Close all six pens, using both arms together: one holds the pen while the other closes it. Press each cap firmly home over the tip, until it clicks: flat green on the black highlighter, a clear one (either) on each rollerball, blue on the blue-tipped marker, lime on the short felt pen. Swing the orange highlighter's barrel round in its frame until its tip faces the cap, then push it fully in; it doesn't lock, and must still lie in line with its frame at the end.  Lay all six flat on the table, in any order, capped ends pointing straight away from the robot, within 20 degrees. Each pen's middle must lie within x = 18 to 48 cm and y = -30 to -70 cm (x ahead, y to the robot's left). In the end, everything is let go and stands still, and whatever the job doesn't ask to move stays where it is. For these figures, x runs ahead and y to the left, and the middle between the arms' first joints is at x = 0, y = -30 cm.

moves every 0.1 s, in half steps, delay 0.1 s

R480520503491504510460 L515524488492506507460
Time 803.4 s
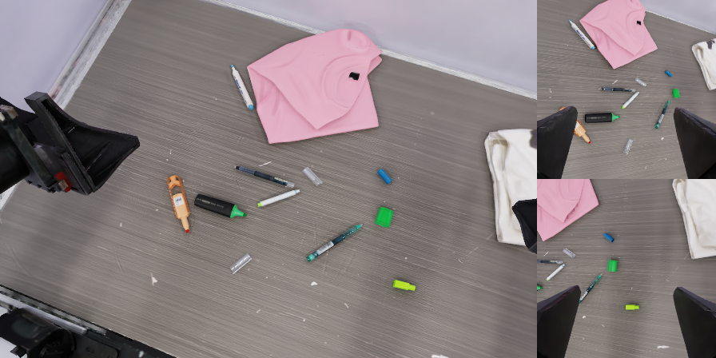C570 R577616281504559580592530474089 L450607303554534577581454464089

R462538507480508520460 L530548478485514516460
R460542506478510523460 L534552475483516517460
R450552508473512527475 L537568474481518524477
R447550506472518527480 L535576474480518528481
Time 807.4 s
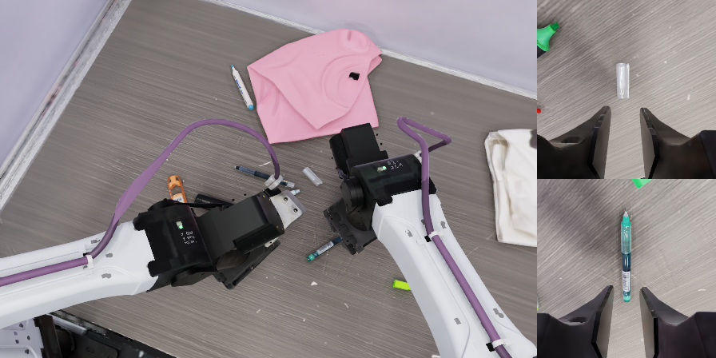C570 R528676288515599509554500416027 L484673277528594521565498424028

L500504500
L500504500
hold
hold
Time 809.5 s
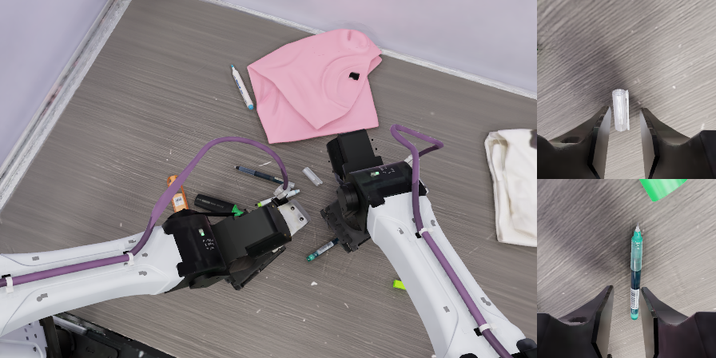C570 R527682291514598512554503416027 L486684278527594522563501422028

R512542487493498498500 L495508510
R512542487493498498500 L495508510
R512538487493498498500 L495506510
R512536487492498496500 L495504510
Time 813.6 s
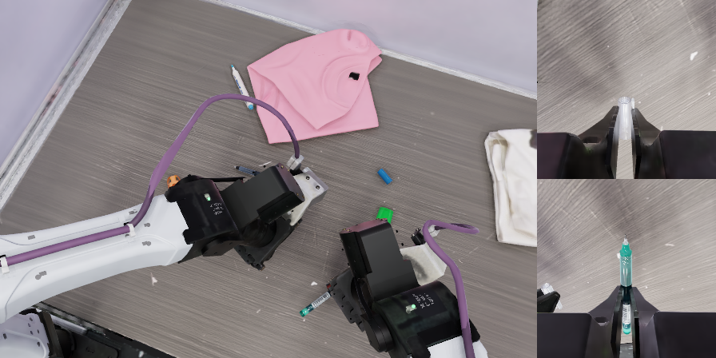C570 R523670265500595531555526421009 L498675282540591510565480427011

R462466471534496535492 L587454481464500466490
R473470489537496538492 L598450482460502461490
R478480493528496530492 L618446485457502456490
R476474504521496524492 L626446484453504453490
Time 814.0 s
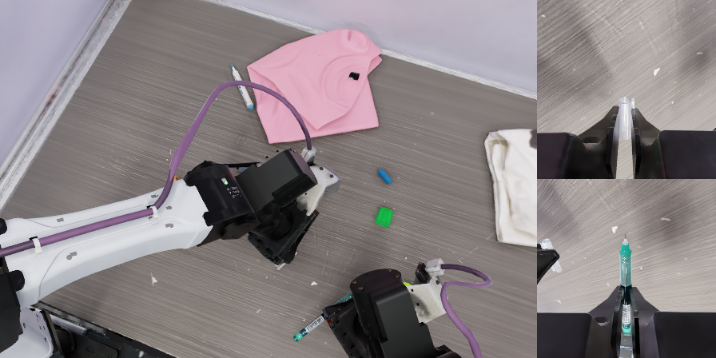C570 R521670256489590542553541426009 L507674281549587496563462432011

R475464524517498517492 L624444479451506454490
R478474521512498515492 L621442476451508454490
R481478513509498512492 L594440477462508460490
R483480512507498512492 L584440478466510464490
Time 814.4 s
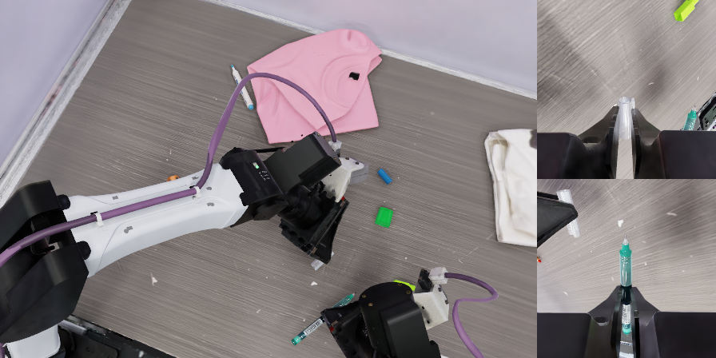C570 R520668256484587547551548429009 L522674280561576480556440442011

R486482509505500509492 L575440477469510467490
R490484508505500507492 L576440481469510467490
R493488505 L563444481473510472490
R495488504 L553448477474510475490
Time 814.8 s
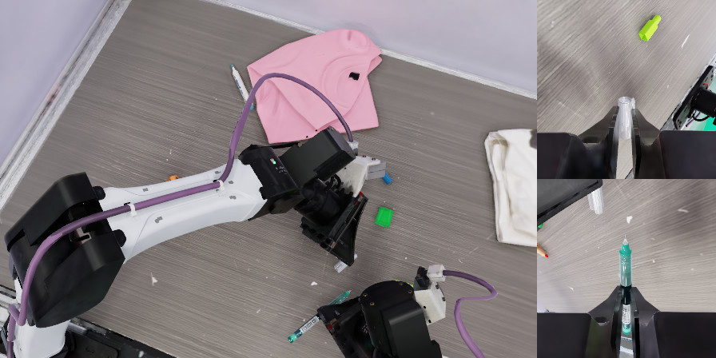C570 R518667257481586548550551430009 L531673279568567470548428450011

R497490503 L546446475479512476490
R499492503 L541446472480512475490
R499494503 L539448471481512477490
R499496503 L538448469482512479490
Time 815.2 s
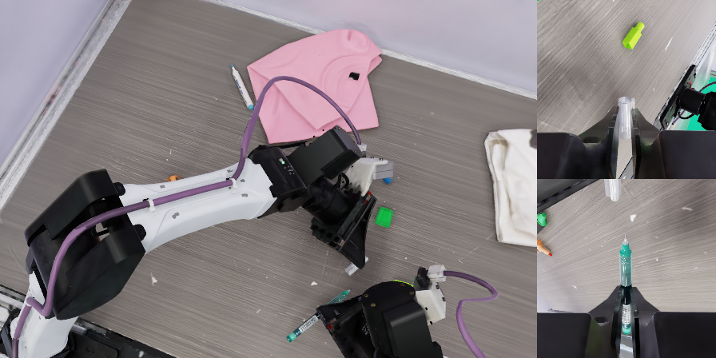C570 R518667258480585549549552430009 L535673278571560464543422455011

R499496503 L538450469482512479490
R501496502 L537450472484512478490
R501496502 L529450475487510481490
R501496502 L526450478489510483490
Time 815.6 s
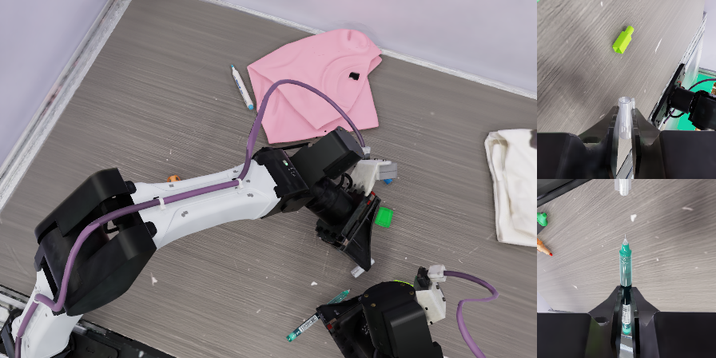C570 R518666258480585549549552430009 L537673277573555460540418459011

L522450479492508484490
L520452480493508486490
L519454481493508488490
L516456479494510489490
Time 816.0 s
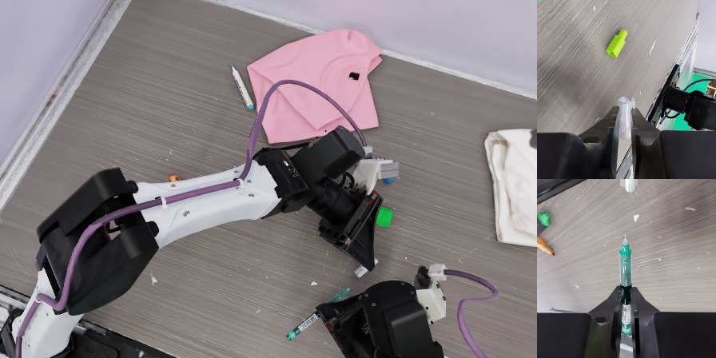C570 R518666258480585549549552430009 L538672277574553459538416461011

L514460480496508489490
L511470483497508492490
L503486486497504497490
L500490494
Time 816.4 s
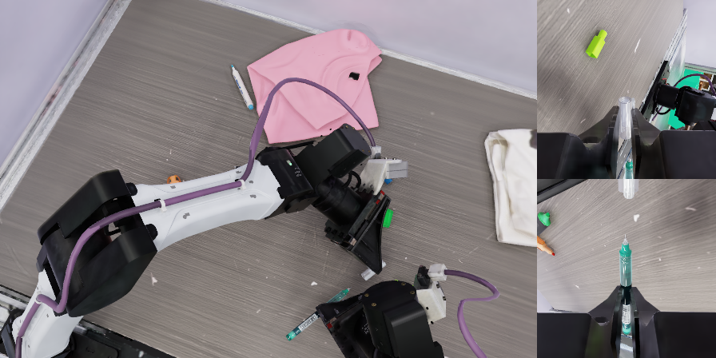C570 R518666258480585549549552430009 L540667275575549455533414461011

L498496501
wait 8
R507502502
R512502504
R514502503
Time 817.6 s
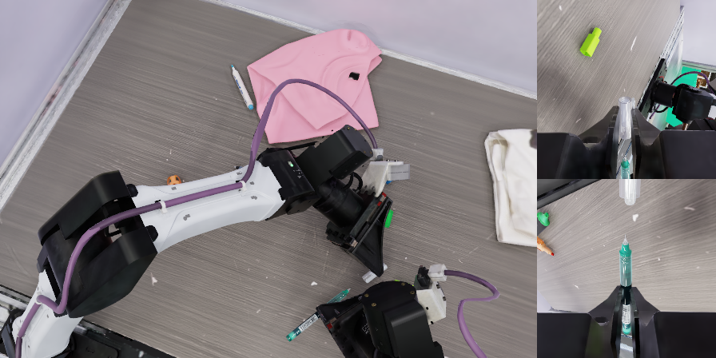C570 R518666258480585549549552430009 L540667274575548454532413462011

R514504503
R510504503
R508504504
R506504504
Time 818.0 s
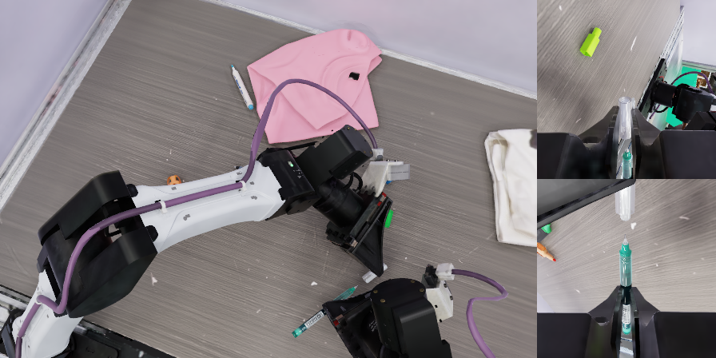C570 R520666259481585550548552429009 L540667274575548454532413462011

R506504504
R503504503
R501504504
R501504504
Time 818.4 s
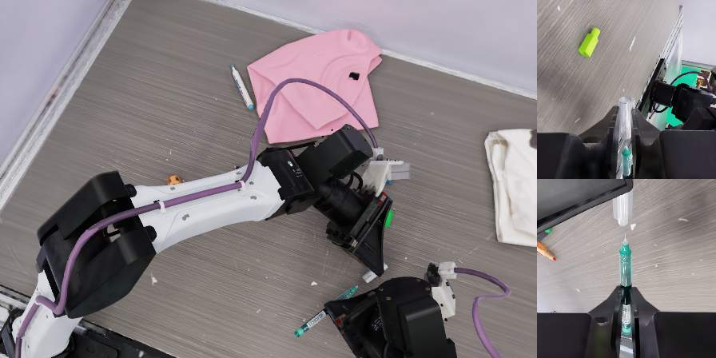C570 R521666259480585549548552430009 L540666274575548454532413462011

R501504504
R501504504
R501504504
R501504504
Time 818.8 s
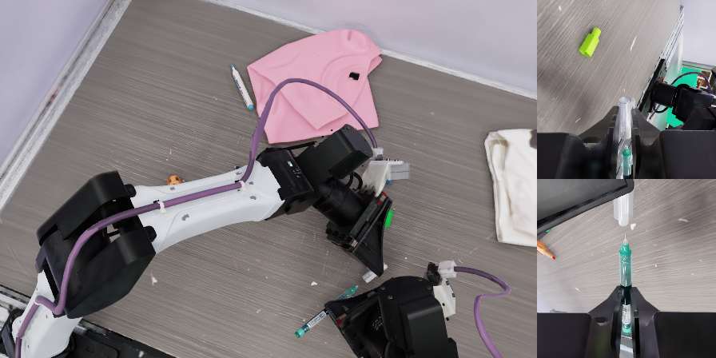C570 R521666259479585549549552430009 L540666274575548455533414462011

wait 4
R497500499
R495502498
R496502499
hold
R501502502
hold
R503500503
hold
R504500505
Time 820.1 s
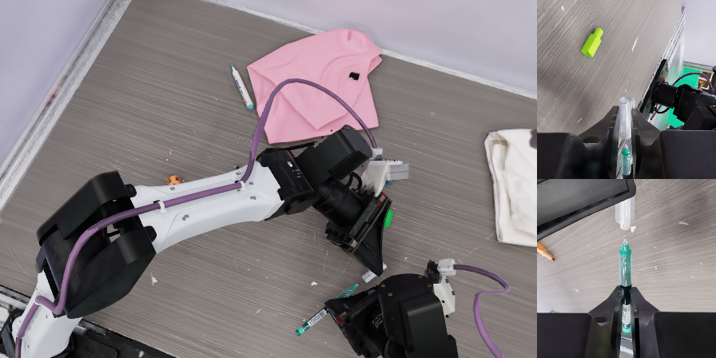C570 R521666260480585549549552430009 L540667274575549455533414461011

R504500505
R503500503
hold
hold
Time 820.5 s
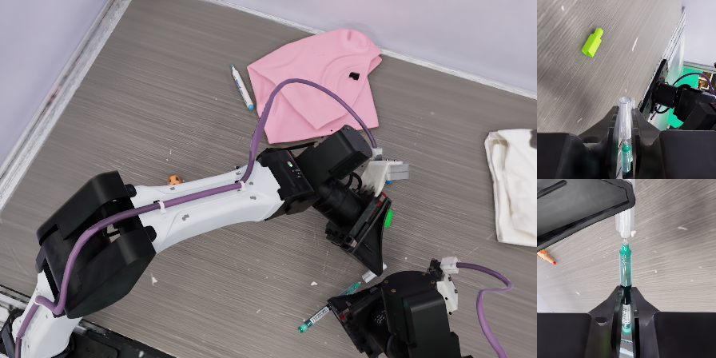C570 R522666261480585549549552430009 L540667274575549455533414461011

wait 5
R506500504
R512502510
R521502516 L501498502
R521502518
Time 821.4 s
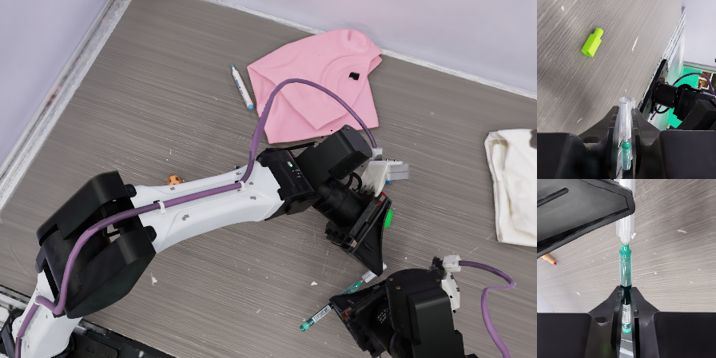C570 R524667262480585549549552430009 L540667274575549455533414461011

R521502516 L499498503
R518502515 L501500502
R530496523506504494492 L490504484494504506490
R539492531510510488492 L479508465485508512490
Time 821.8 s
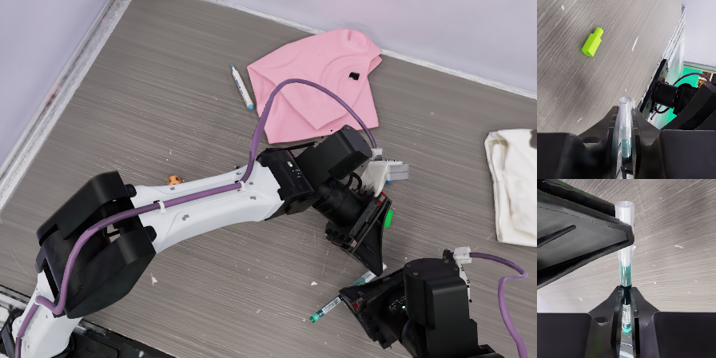C570 R527667264480585549548552429009 L540667274575549455533414462011

R551486541517518481492 L467512450479512518490
R568482552521524475492 L455518435472514523490
R583478564525530470492 L446520420466518529490
R597472575530536466492 L436526404459522534490
R597472575530536466492 L436526404459522534490
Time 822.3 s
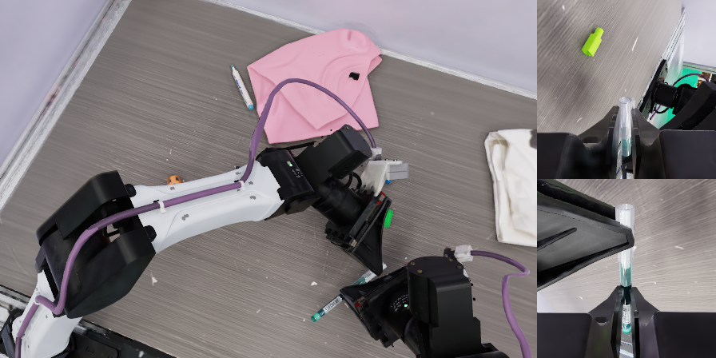C570 R527667265479585549548552430009 L540667274575549455533414462011

R592472573530536466492 L436526406459522534490
R592472573528536466492 L437524408459522534490
R592472573528536466492 L437526408459522534490
R592472573530536466492 L437526408459522534490
R592472573530536466492 L437524408459520534490
R572478557524528472492 L451520430469516526490
R554484542520522478492 L464516447475512520490
R539488533515516482492 L473512461482510515490
R539488533515516482492 L474512463482510515490
R530490525512514485492 L482510473485508512490
R521492518510510488492 L487506481488506509490
R516494514507508491492 L493506488492504507490
R510496509507506491492 L497504492495504504490
R506498506505504492492 L499504496495502504490
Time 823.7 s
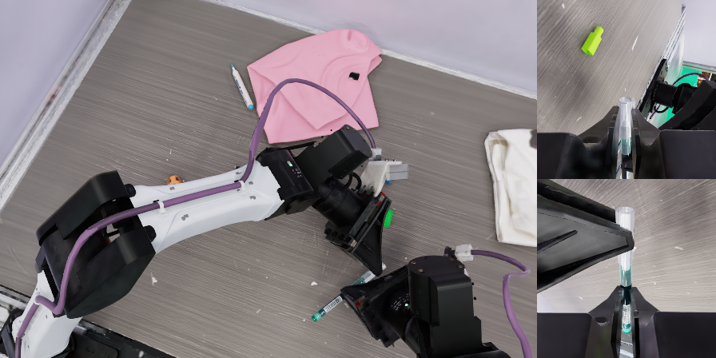C570 R527667265479585549548552430009 L540667274575549455534414462011

R503498503504504494493 L503502501497502503490
R502500499502502495493 L506502506498500501490
R497502497501502497492 L508500510502500499490
R495504493499500498493 L510502511
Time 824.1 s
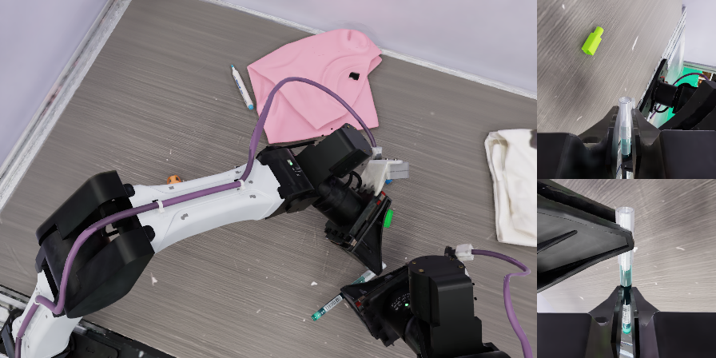C570 R527666265479584549548553430009 L540667274574549455534414462011

R495504493 L512502509
R495504491 L512502509
R495506491 L511504507
R494506489 L511504507
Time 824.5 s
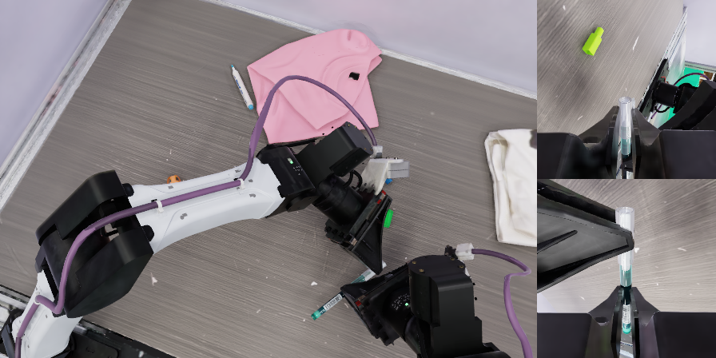C570 R527666265479584550548553430009 L540666275574550455534414461011

R497506491 L513504506
R497506491 L512506504
R496506489 L510506505
R493506488 L508506504
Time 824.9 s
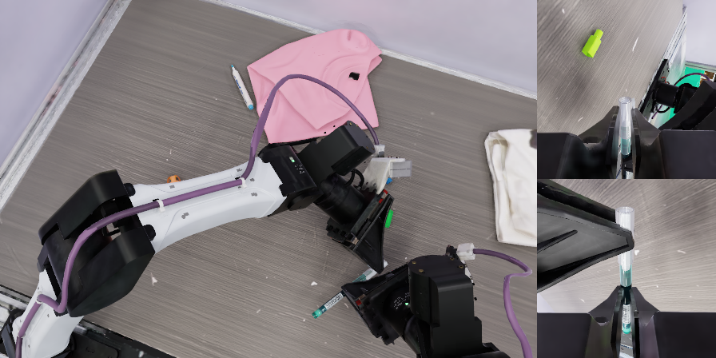C570 R528666266481584551548553430009 L540666275574550455533414460011

R493506488 L506506504
R491506488 L506504504
R492506490 L504504505
R492506490 L504504505
